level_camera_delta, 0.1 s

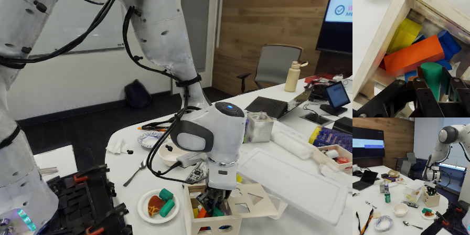R 114 546 451, -3 100 2, 81 2 58, 28. Camera 651, 0 45 89, 100 0 0

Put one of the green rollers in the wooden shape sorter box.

R504501498498500496515
